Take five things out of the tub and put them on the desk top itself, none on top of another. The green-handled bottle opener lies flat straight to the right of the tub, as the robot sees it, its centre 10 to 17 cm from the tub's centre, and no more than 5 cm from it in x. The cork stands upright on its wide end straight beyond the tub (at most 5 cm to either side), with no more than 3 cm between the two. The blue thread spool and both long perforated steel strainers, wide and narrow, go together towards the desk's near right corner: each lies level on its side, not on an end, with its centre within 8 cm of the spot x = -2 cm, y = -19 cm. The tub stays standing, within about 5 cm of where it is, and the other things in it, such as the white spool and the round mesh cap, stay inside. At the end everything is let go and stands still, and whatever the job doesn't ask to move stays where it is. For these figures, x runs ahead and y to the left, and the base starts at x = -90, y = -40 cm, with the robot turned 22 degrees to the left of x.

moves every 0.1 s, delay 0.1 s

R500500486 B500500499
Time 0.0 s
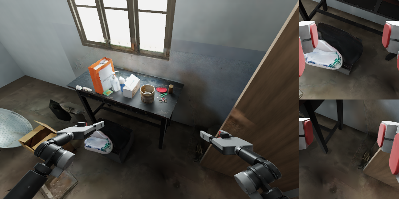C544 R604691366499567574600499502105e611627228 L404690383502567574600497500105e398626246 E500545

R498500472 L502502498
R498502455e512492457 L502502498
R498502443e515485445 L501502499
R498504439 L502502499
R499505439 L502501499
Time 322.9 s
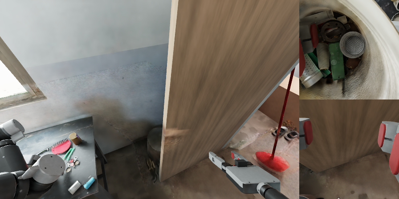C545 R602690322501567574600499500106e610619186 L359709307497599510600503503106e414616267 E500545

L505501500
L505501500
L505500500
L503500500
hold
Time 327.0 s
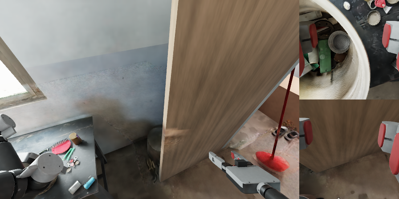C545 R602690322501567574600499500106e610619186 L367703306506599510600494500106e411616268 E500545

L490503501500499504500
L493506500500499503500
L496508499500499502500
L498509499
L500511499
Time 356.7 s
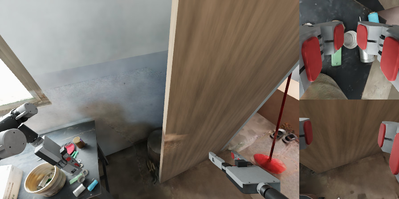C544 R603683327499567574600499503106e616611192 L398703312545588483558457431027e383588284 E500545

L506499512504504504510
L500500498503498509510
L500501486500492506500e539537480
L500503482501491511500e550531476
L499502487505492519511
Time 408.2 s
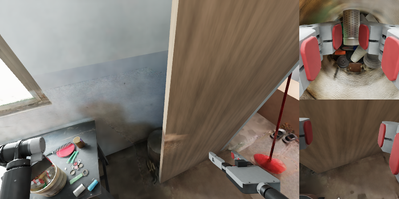C544 R603683327499567574600499503106e616611192 L355708300478597506564510577030e415620247 E500545

hold
L500499500500500500505
hold
hold
hold
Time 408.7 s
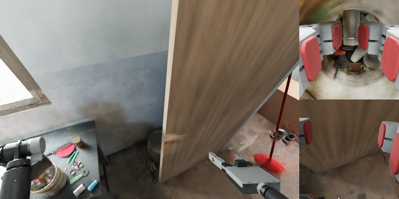C544 R603683327499567574600499503106e616611192 L355708300478597506564510577029e415620247 E500545

hold
hold
hold
hold
hold
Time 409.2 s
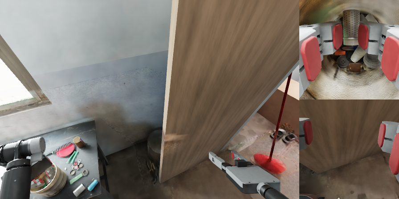C544 R603683327499567574600499503106e616611192 L355708300478597506564510577029e415620247 E500545

hold
hold
hold
hold
hold
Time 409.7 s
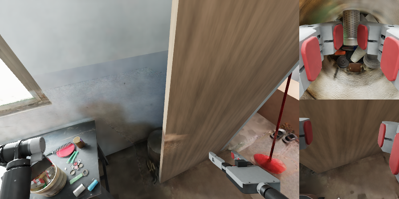C544 R603683327499567574600499503106e616611192 L355708300478597506564510577027e415620247 E500545

L501500500500500500505
hold
hold
hold
hold
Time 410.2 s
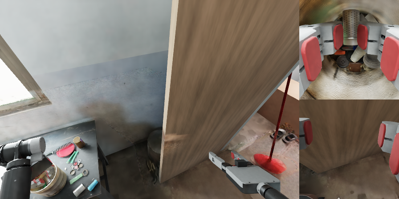C544 R603683327499567574600499503106e616611192 L355708300478597506564510577027e415620247 E500545

hold
hold
hold
hold
hold
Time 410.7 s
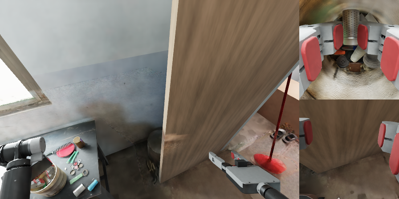C544 R603683327499567574600499503106e616611192 L355708300478597506564510577027e415620247 E500545

hold
hold
hold
hold
hold
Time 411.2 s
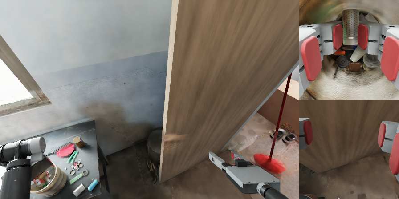C544 R603683327499567574600499503106e616611192 L355708300478597506564510577028e415620247 E500545

hold
hold
hold
hold
hold
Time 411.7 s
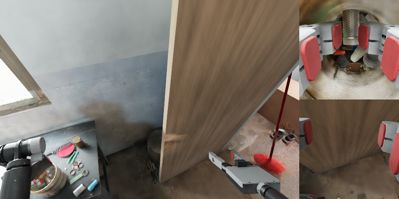C544 R603683327499567574600499503106e616611192 L355708300478597506564510577029e415620247 E500545

L500502501502498501512
L500505501503496502512
L501508499501498499500
L501509499499500497500
L501508500499500497500
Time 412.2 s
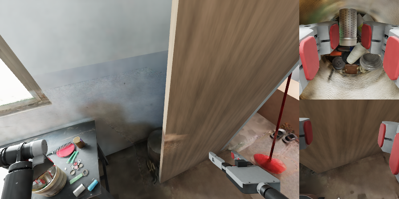C544 R603683327499567574600499503106e616611192 L356711301478597508562508578041e416621246 E500545

L501507500499499497500e486501502
L501506499498499497500e485501503
L500505498498500497500
L500503500
hold
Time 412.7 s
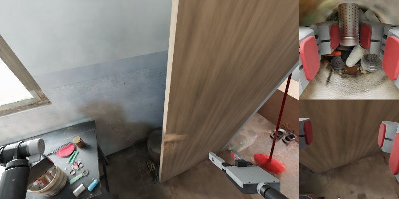C544 R603683327499567574600499503106e616611192 L356714301483598505561506579039e410621247 E500545

hold
hold
hold
L500499500500500500489
L500499500500500500490
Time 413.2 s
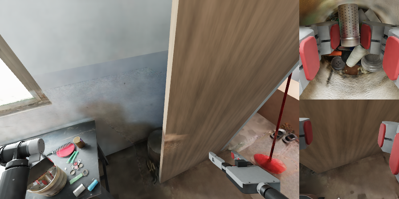C544 R603683327499567574600499503106e616611192 L356714301483598505561506579035e410621248 E500545

hold
L500500500500500500506
L500500500500500500505
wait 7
L500497500
L501495500
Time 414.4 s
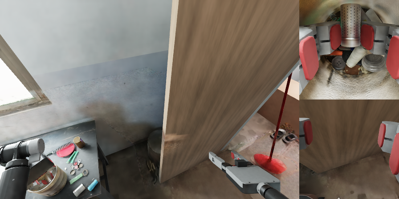C544 R603683327499567574600499503106e616611192 L356714301483598505562506578029e410621248 E500545

L501495500
L500495500
L500497500
L500498501500501500505
L500499501500501500505
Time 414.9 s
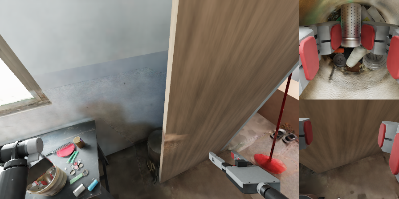C544 R603683327499567574600499503106e616611192 L357713299484599504561506579029e410621248 E500545

hold
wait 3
L499499500500500500506
L500500500500500500506
L500500501
hold
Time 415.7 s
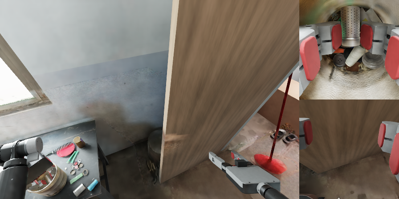C544 R603683327499567574600499503106e616611192 L356712300484599505561506579031e410621248 E500545

hold
hold
L500500500500500500505
hold
hold
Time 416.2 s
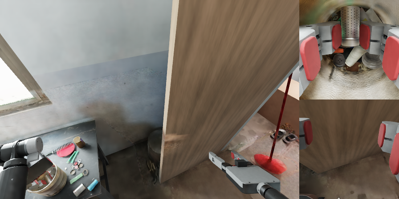C544 R603683327499567574600499503106e616611192 L356712300484599505561506579033e410621248 E500545

hold
hold
hold
hold
hold
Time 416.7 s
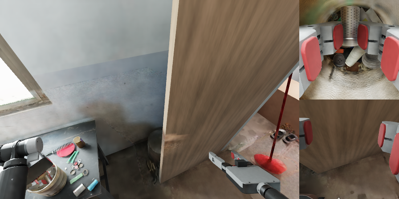C544 R603683327499567574600499503106e616611192 L356712300484599505561506579029e410621248 E500545

hold
hold
hold
hold
hold
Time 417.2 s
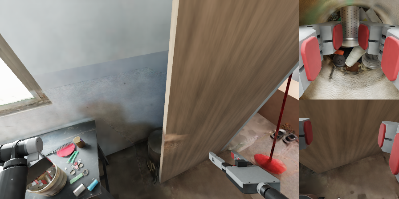C544 R603683327499567574600499503106e616611192 L356712300484599505561506579029e410621248 E500545

hold
hold
hold
hold
L499499500501500501500
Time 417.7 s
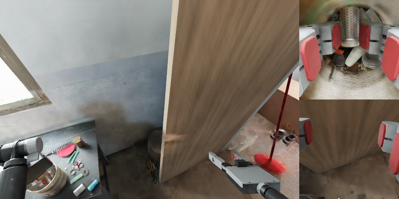C544 R603683327499567574600499503106e616611192 L356712300484599505561506579031e410621248 E500545

L498499501501500502505
L499500500501500502511
L498499501502500502500
hold
hold
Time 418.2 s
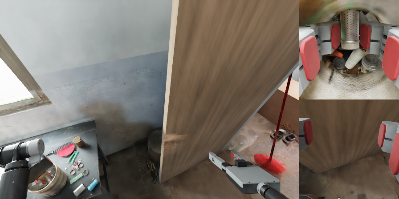C544 R603683327499567574600499503106e616611192 L356712301481598507561506579037e412621246 E500545

hold
hold
hold
L500502500500498500500
L500504500500497499500
L501505500
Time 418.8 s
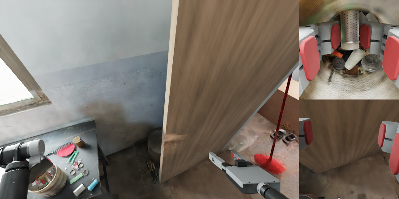C544 R603683327499567574600499503106e616611192 L356713301481598507560506580036e412621246 E500545

L500505500
L499503500
hold
hold
hold
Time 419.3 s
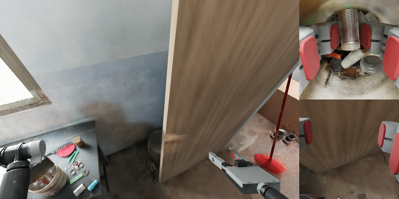C544 R603683327499567574600499503106e616611192 L356714301481598507560506580038e412621246 E500545

hold
hold
L500500500500500500494
L500500500500500500495
L500499499500500500505
hold
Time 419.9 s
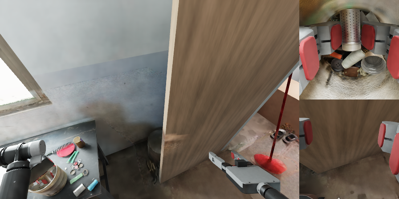C544 R603683327499567574600499503106e616611192 L356714301481598507560506580030e412621246 E500545

hold
L500500500500500500505
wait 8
L501498500
L501495501
L501495500
L501495500
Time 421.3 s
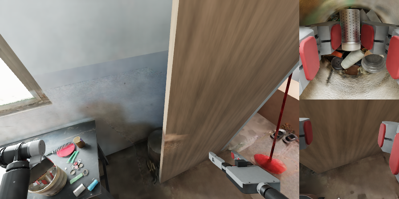C544 R603683327499567574600499503106e616611192 L356713301481598507559506580031e412621246 E500545

L500496501
hold
hold
hold
L500497499
L501494499
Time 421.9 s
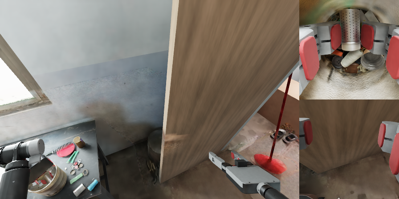C544 R603683327499567574600499503106e616611192 L356712301481598507559506580031e412621247 E500545

L502492500
L502491500
L502490500500500500496
L502489500
L503485500500500500505
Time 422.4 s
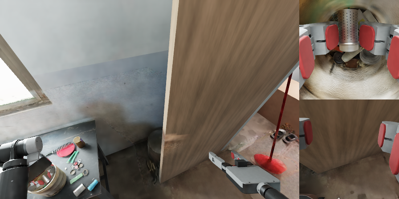C544 R603683327499567574600499503106e616611192 L357708300481598506559506581024e413621248 E500545

L504480500
L504478500
L504476500e497499505
L505472500e496498507
L505469499
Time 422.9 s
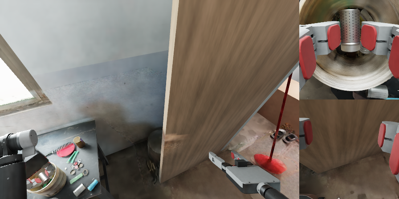C544 R603683327499567574600499503106e616611192 L359696299482598506559506581025e414619251 E500545

L505469500
L503469501
L502471502
L501474502
L500486501
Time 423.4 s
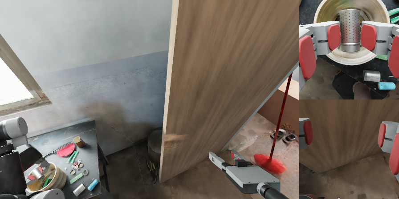C544 R603683327499567574600499503106e616611192 L361680298482598506559506581025e413617258 E500545

L500496501
hold
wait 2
L512500503500510499500
L524501504499520499500
L530501504499524499500
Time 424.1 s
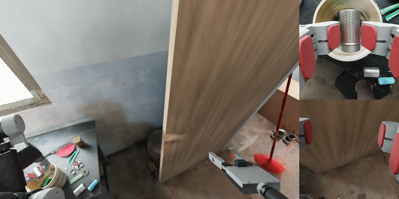C544 R603683327499567574600499503106e616611192 L365677300483598508567506574025e413616259 E500545

L533501505499526499500
L533502505499527499500
L533501505499527499500
L532503505499526499500
L531505505499526499500
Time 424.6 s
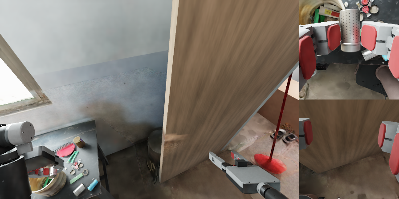C544 R603683327499567574600499503106e616611192 L382678303490599513595506532025e416619254 E500545

L530510504499527499500
L529515504498527499500
L526521502498526500500
L524525502498526501500
L524529501497526501500
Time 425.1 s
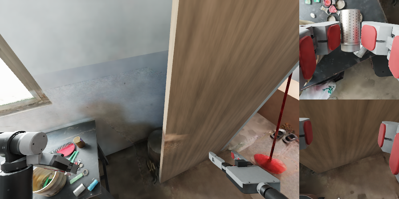C544 R603683327499567574600499503106e616611192 L398686306498599514598505481025e415622248 E500545

L523529502497526500500
L519529500497525500500
L515529501498522501500
L511526500498512501500
L506522499
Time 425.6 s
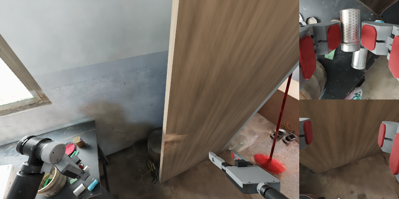C544 R603683327499567574600499503106e616611192 L409702308502600510580504440025e409624243 E500545

L504522500
L502522500
L501521499
L501520499
L501512500
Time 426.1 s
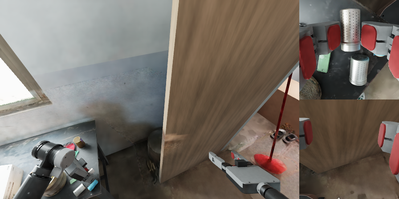C544 R603683327499567574600499503106e616611192 L411713308502600509578504438025e408624240 E500545

L500502499
hold
hold
hold
L500503500
L500505500501499499500
